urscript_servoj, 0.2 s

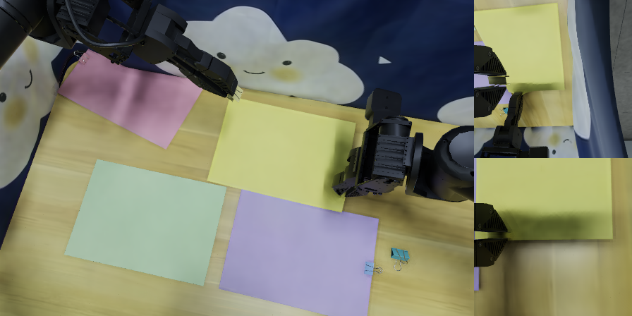R joints -79 -50 100 -108 -155 22 -68, 378 -157 35, -1 2 -100, -5 -100 -2, 9. L joints -78 48 -73 -65 161 79 35, 473 111 209, -9 -73 -68, -8 -67 74, 16. Camera 174 33 793, 29 6 -96, 19 -98 0
servoj([-1.3873, -0.8803, 1.7446, -1.8818, -2.7096, 0.3919, -1.1800]) # right
rq_move(234) # right
servoj([-1.3589, 0.8315, -1.2754, -1.1273, 2.8061, 1.3737, 0.6177]) # left
rq_move(218) # left

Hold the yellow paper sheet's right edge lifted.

servoj([-1.4334, -0.9142, 1.6989, -1.9383, -2.7912, 0.3642, -1.2241]) # right
rq_move(255) # right
servoj([-1.3616, 0.8335, -1.2814, -1.1299, 2.8029, 1.3708, 0.6088]) # left
rq_move(221) # left
